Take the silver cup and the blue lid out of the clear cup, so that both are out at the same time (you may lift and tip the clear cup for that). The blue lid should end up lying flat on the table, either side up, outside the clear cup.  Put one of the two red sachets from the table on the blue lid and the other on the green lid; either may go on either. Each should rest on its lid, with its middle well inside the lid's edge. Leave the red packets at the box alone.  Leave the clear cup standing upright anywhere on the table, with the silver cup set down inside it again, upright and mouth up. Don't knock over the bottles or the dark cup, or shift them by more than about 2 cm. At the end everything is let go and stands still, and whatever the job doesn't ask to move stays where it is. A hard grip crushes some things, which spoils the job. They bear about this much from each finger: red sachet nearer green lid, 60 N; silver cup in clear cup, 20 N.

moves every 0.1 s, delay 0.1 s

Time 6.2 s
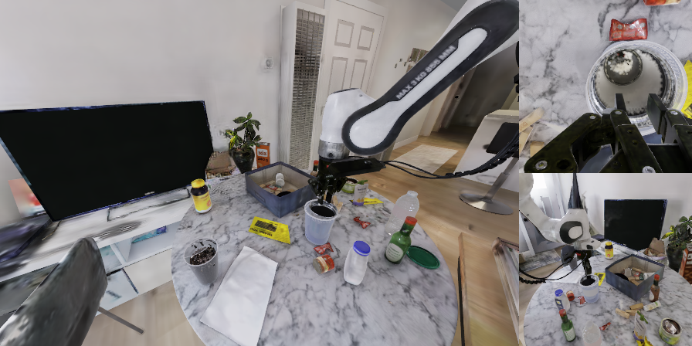C527 R554591367500600500403500476028e624453307

R497513501
R497515501
R496516502
R496515502
R496516502
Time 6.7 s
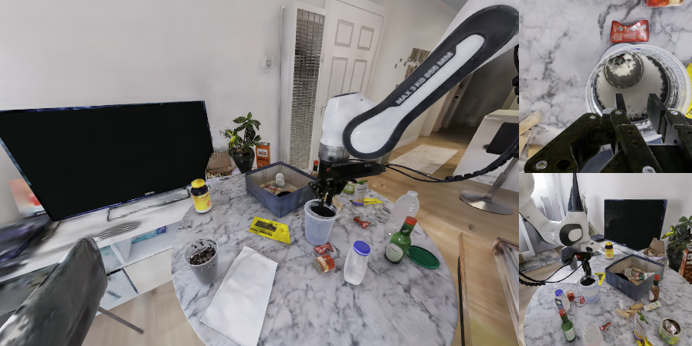C527 R554593367500600500403500476028e624453308

R496516502
R496515502
R496516502
R496516502
R496515503
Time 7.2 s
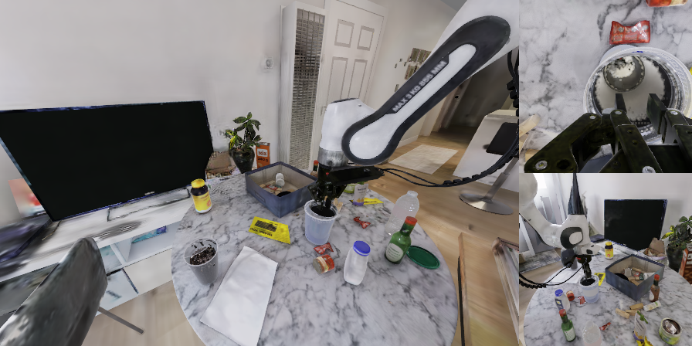C527 R554597366500600500403500476028e622455309

R497513503500501500534
R497510503500501500534
R497508503500501500531
R497507502500501500522
R497506502500501500513
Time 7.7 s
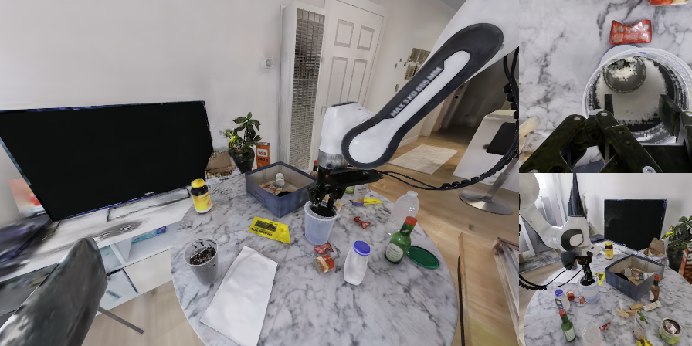C527 R554598367500600500403500476053e621455310

R497506502
R497505502
R497503502
R497501503
R497499503
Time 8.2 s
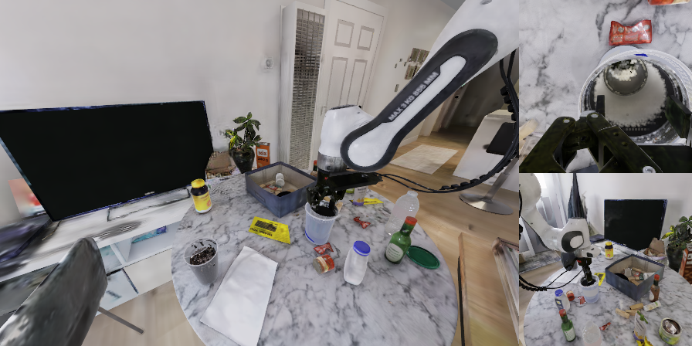C527 R553600367500600500403500477062e620456311

R499499502
hold
hold
R501502499
R501505499
R500507499
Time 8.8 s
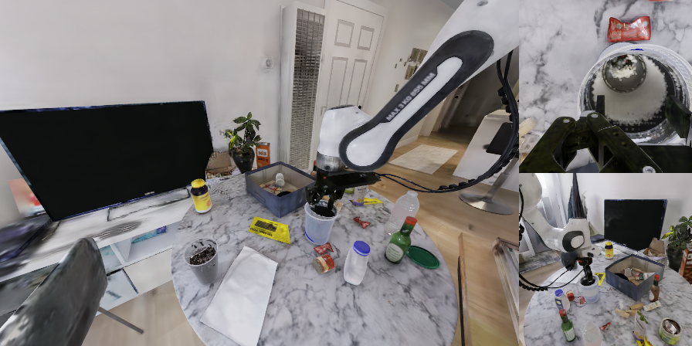C527 R553600367500600500403500477062e620457311

R500509499
R499510500
R499510501
R500511500
R500513500
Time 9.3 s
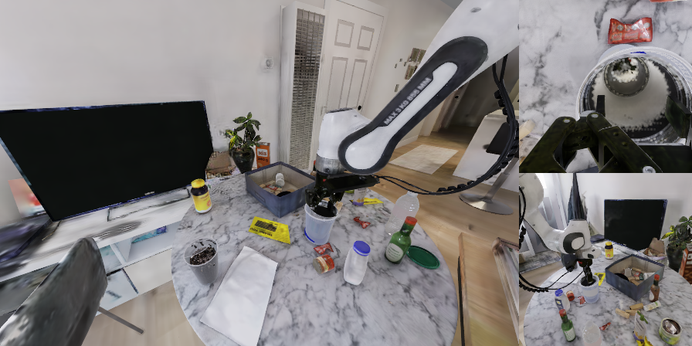C527 R553602367500600500403500477061e619457312

R500516500
R501518500
R500500500
hold
hold
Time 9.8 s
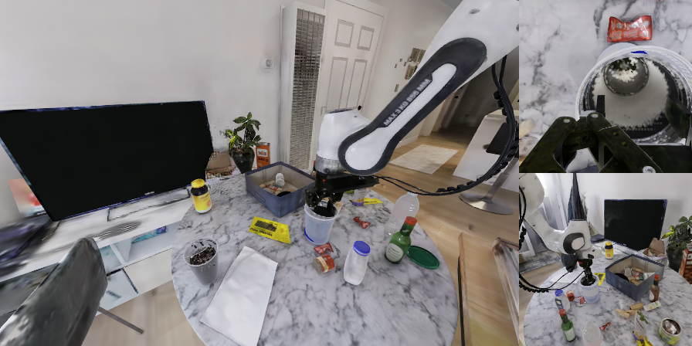C527 R552602368500600501403500477061e619457311

hold
R502496498
R504492496
R504484495
R504476494
R505464493
R505455492
R505445492
R506439491
R504436491
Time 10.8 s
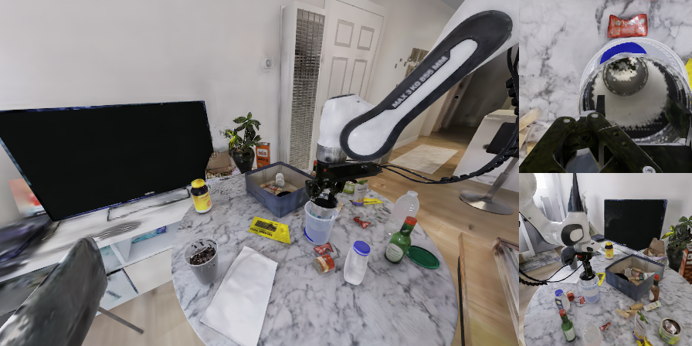C527 R552592368501600502403501477061e623454307

R503435491
R499441493
R495448496
R496465495
R497481493497499501500
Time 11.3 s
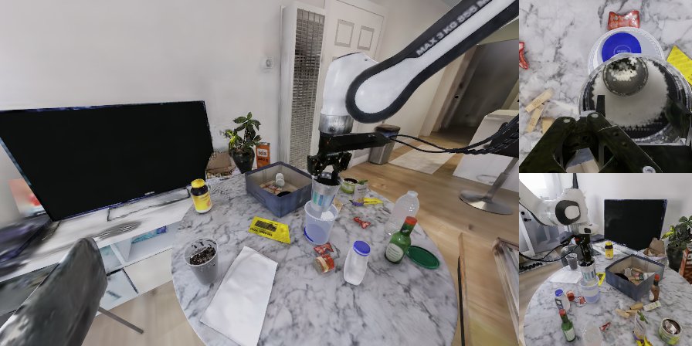C527 R552571370501600503403502478061e631448300

R499492491497499501500
R500496490497499501500
R500497490497499501500
R500497491497499501500
R501496492
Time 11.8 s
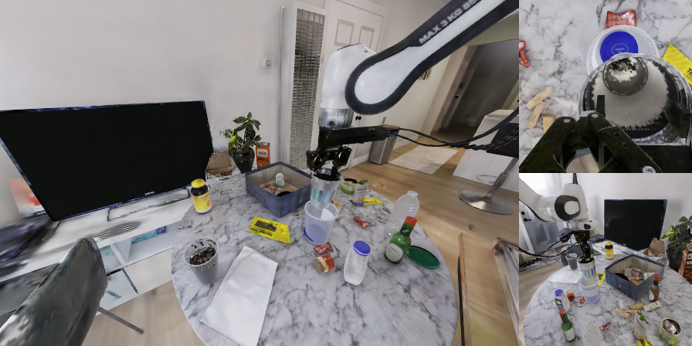C527 R551569369501600502402501478061e632448299

R501496495
R502496497
R503497499
R503499500
R503501500
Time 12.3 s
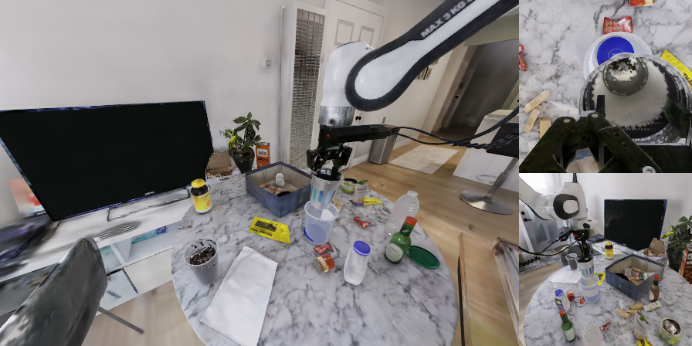C527 R551567368500600500403500477061e632448298

R503502500
R502502500
hold
hold
hold
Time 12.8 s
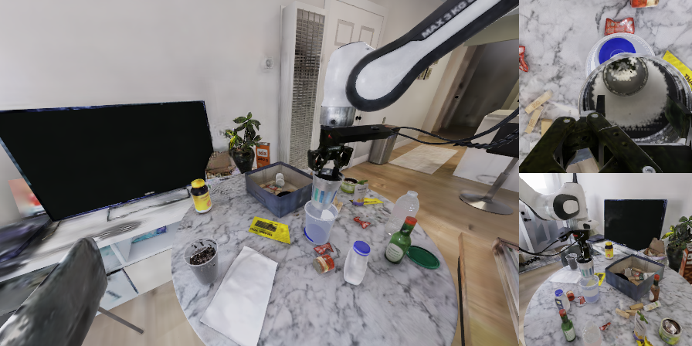C527 R552568367500600500403500477061e633447298

hold
R506497498
R513495496
R529488493
R543481490
R559477488
R571474486
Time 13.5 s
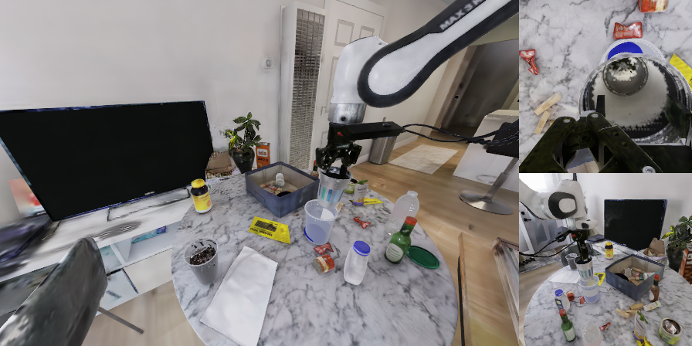C527 R559565366500600500403500477061e638446293

R570486488
R565498490
R548526493
R533548497
R516568501
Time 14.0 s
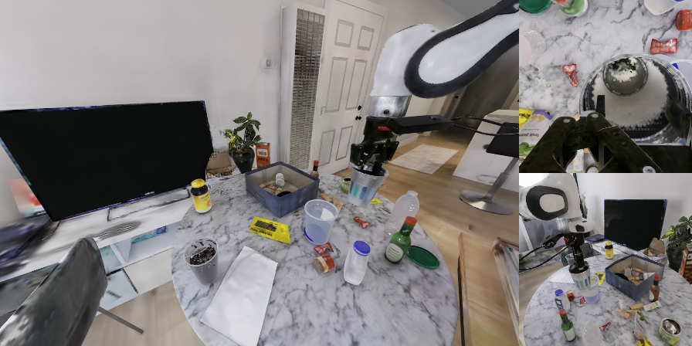C527 R582564363500600500403501477061e650444283

R506580503
R501584504
R499584504
R499571504
R500558504
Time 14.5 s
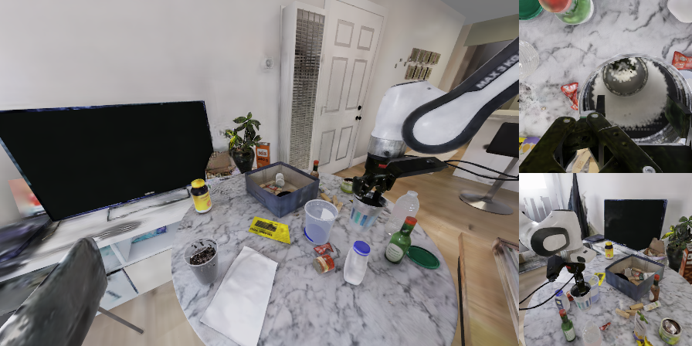C527 R587593360500600500403500477061e641446294

R499542505
R499532505
R499523505
R499518504
R499513505
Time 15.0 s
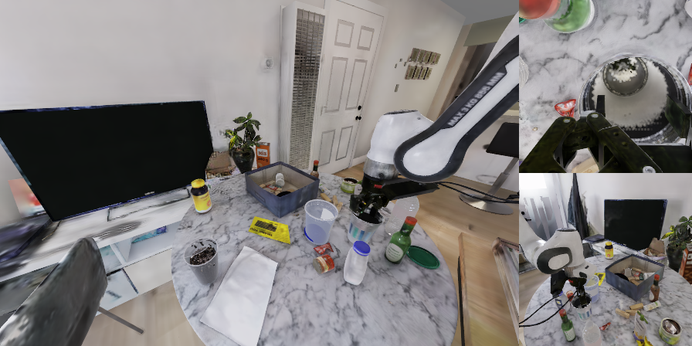C527 R588604359500600500403500477061e633449303

R498509505
R498506506501500501460
R498505506501500501460
R498505506501500500460
R498505505501500500469
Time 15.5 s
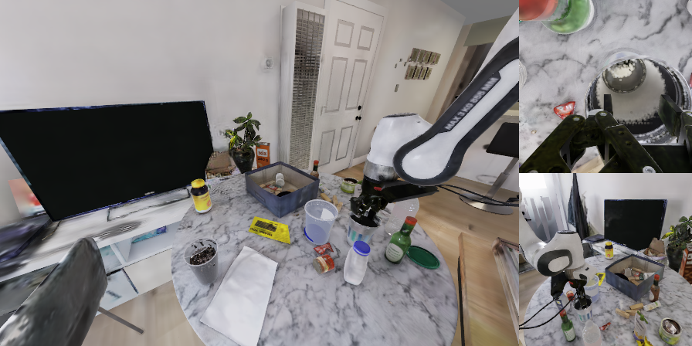C527 R588605359500600500403500477040e632450305

R498505504501499500478
R500500500500500500487
R500500500
hold
hold
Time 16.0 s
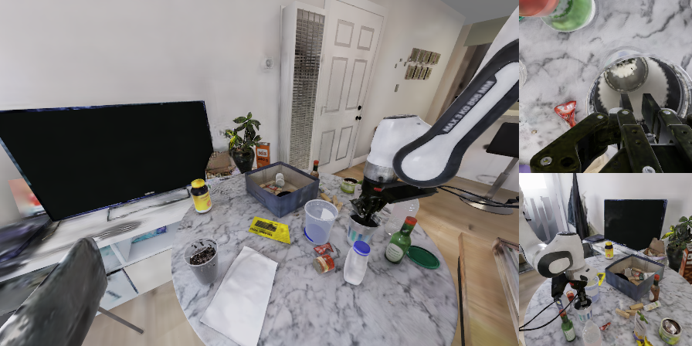C527 R588606360500600501403500478018e632450305

R499498500
R498498499
R501491496
R503485493
R503467494498499499500
R503451493495499498500
R496445498485495495500
R488445504476491492500
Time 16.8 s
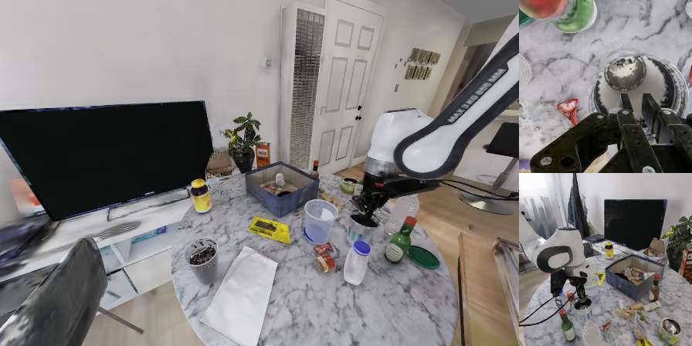C527 R589601359502600497403501476018e634449303

R479455511467487489528
R473469517462485487528
R468485522459484485525
R465500527457484484516
R462510530459486484508
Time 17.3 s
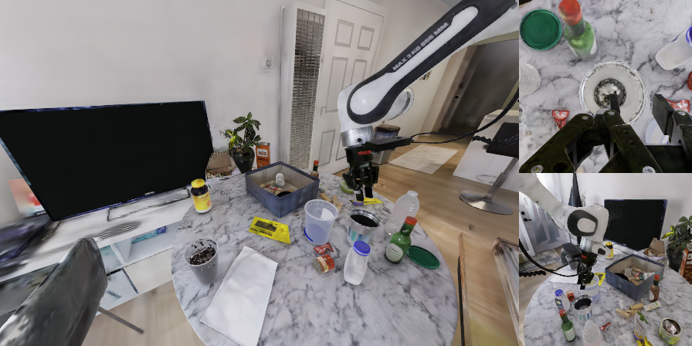C527 R583582360518590459409500459042e629453308

R460513535464488486500
R461508539475491491500
R453500548484494495500
R452490549488495497500
R464488536491497497500
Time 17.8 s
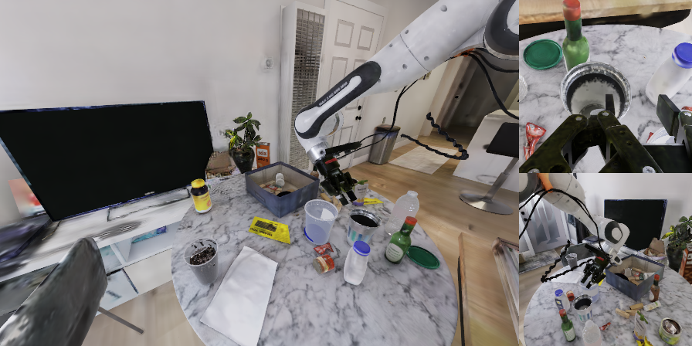C527 R573588364538563433416494446046e609479333

R474495527493499497500
R486501518496501497500
R494502513497502497500
R499500509499502497500
R501498507499502497500
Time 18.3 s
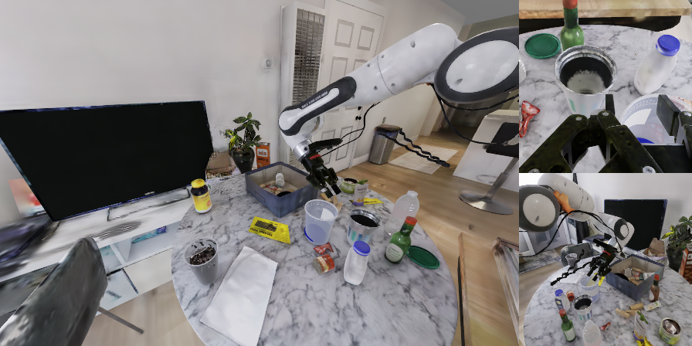C527 R564586371541559430418492444046e604495339

R501496505499502497500
R502496504499502497500
R502498504500502498500
R502500503501502498500
R502500502
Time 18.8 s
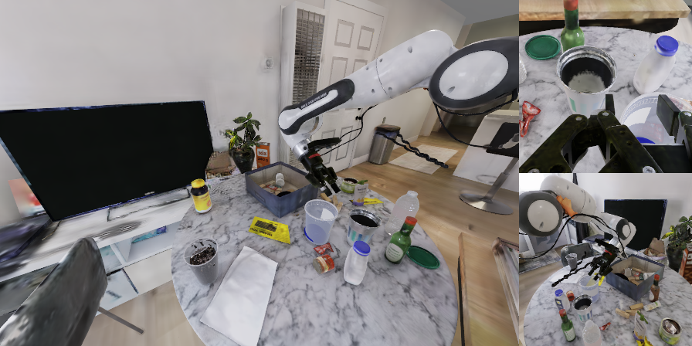C527 R564586372541557429417491445046e604498340

hold
hold
hold
hold
hold
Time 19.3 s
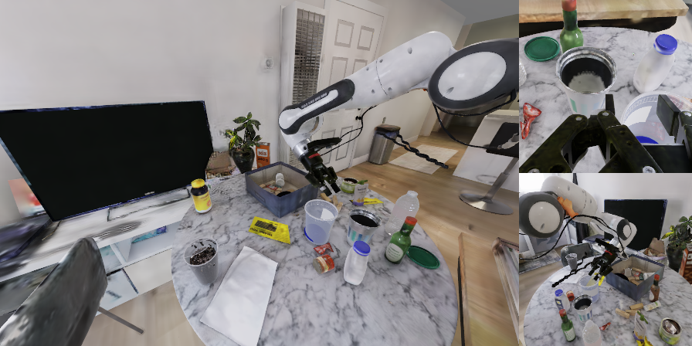C527 R564586373541557429416492446046e604498341

hold
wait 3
R498506502
R495512505
R495523505
R495533505
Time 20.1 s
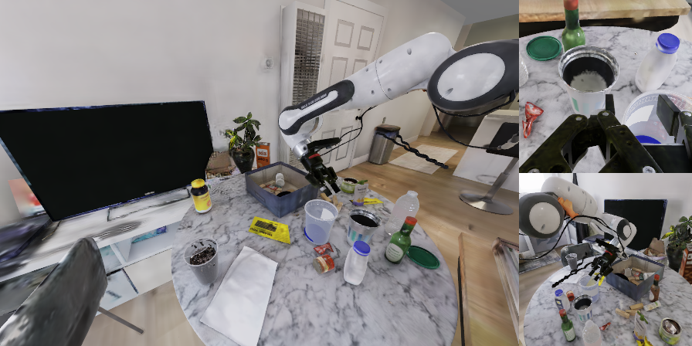C527 R564587373541557429416493446046e604499341

R497535503
R498534503
R499528503
R499522502
R498515503
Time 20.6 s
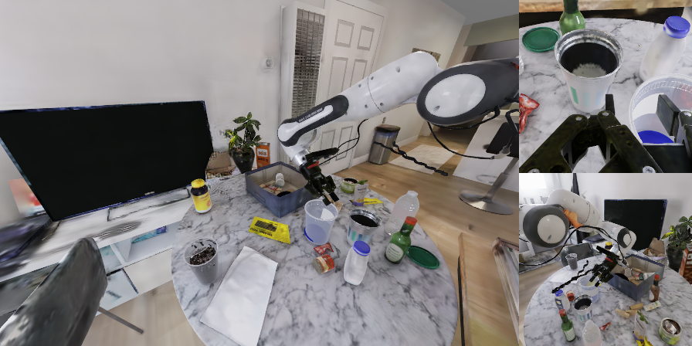C527 R565596373542556428416493446046e603505342

R498510503
R498507503502499501460
R498506503501499501460
R498506503501499501460
R498506503501500501466
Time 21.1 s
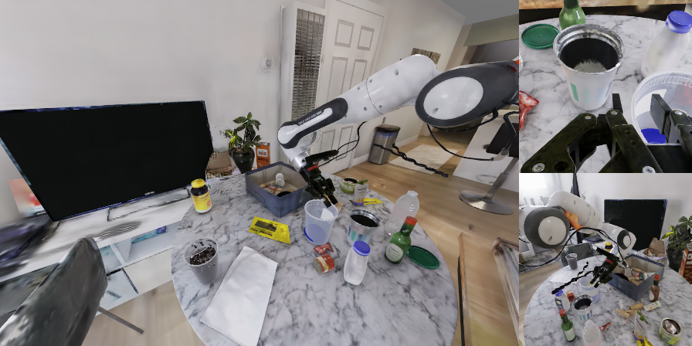C527 R565598373542556429416494446029e602506343

R498505503501500501475
R499504503501500501485
R499503502501500501491
R499503502501500501491
R500503502501500501491
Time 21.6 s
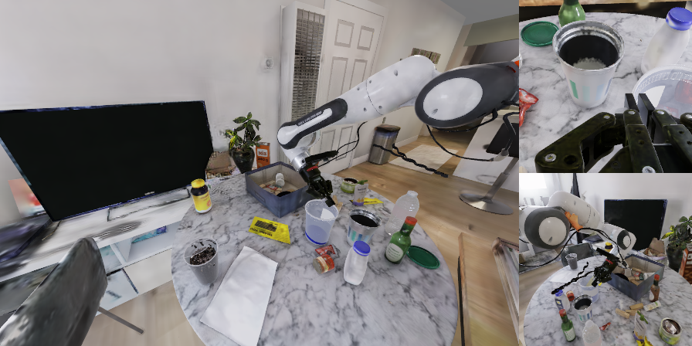C527 R564599373542556429416494446009e602506343

R500503502
R500502502
R500502501
R499502501
R499502501
R499502501
R499502501
R499502501
R499502501
R499502501
R499502501
R499502501
R499496501
R499490501
R495480494503497500491
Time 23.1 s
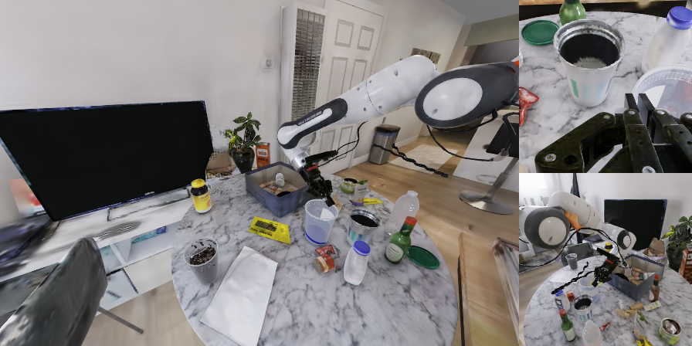C527 R564599373542557429416494445009e602506342

R491471486506495500491
R483464472514490500491
R479460458520486499491
R476461447525483499491
R477465439527482500491
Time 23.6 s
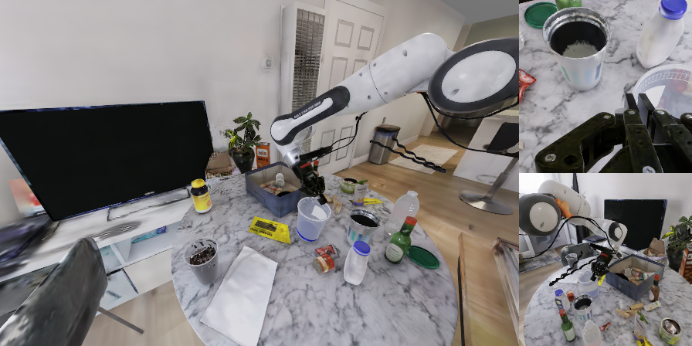C527 R555595371546569444423500436009e599496335

R480472437528482502491
R484479439528482503491
R486487442528483505491
R486492444528484507491
R488498447529486510491
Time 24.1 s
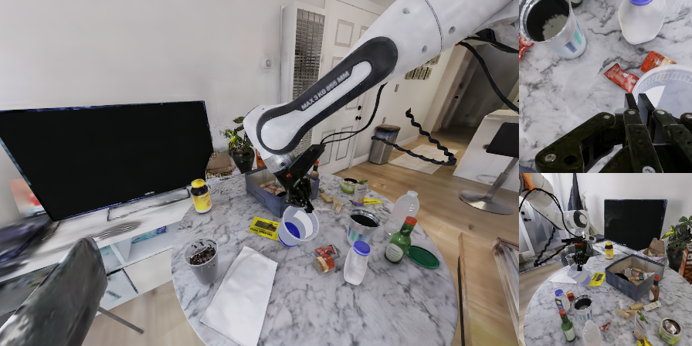C527 R536589353550586487441523423009e596475313

R489503448529486512491
R495510451530488514491
R500516453531490516491
R511521459531494517491
R521525465530497518491
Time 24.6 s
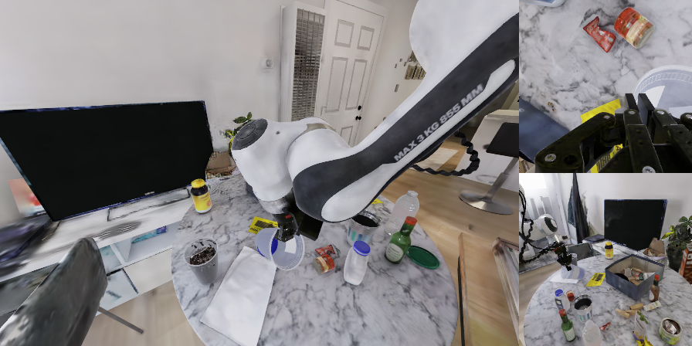C527 R523595336532589532450545426009e598466297

R528524473528500518491
R531522479525501517491
R530515483522502516491
R526510485521502515491
R524505486521503515491
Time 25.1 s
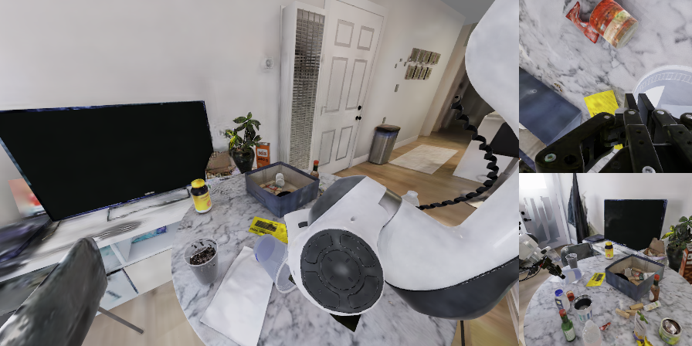C527 R528607325510575565441557443009e596465284

R523501486522503515491
R523497487524503516491
R523495487526503516491
R522496488527502517491
R521497488527502517491
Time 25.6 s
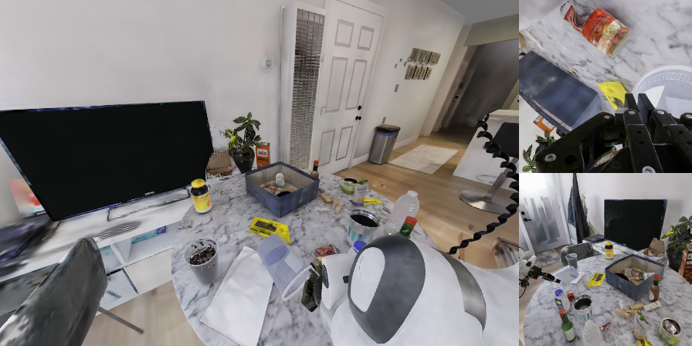C527 R532609319499558582430558458009e593468275

R518498492523501515491
R515498496519501512491
R509495501513501508491
R505493505508502505491
R503491507505502503491
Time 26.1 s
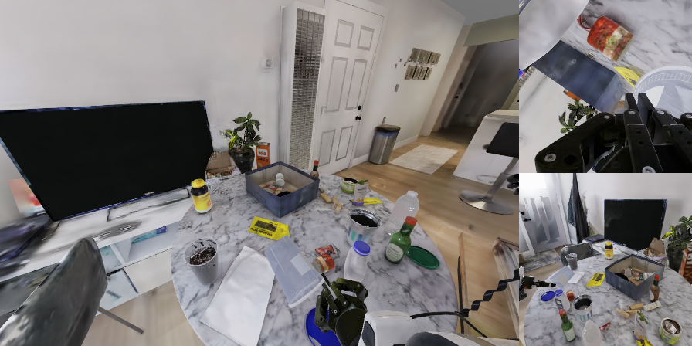C527 R537611314492538592422555471009e589475264

R503489507504502502491
R504490506504501502491
R506491505503501501491
R506493503
R505495501
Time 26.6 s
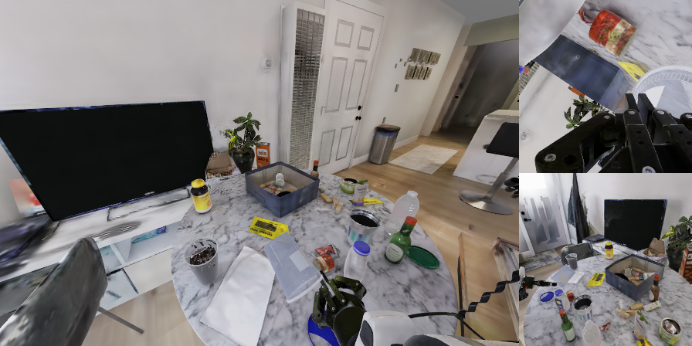C527 R536610315492535593421554473009e588476263

R505496500
R504497499
R504498499
R502498500
R501497500
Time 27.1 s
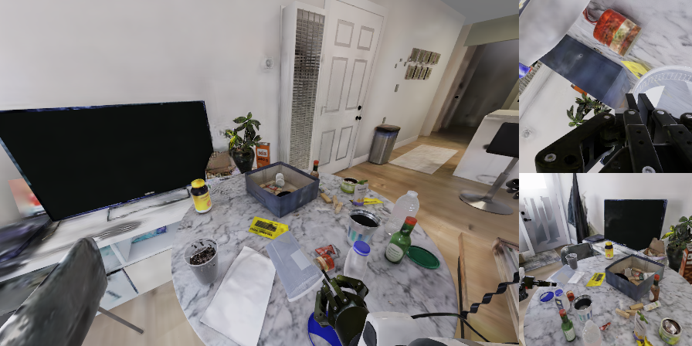C527 R537609315492534594420555474009e588476263

R500497500
hold
hold
hold
hold
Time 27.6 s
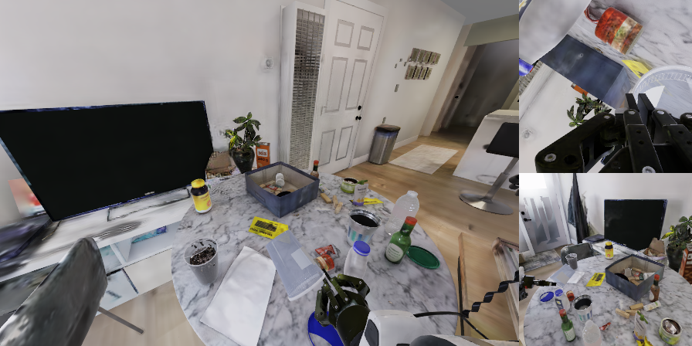C527 R538608315492534594420554474009e589475264

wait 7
R500495501
R500489502499501499491
R502476509494505496491
R505464517490509493491
R512460528481515490491
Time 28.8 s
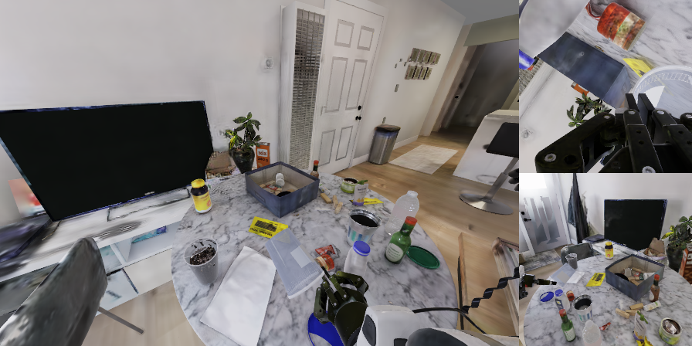C527 R537605317494535593421555474009e591473266

R517461536473520488491
R521469541467523488491
R523477542465524489491
R523483540464524492491
R521487536464523494491
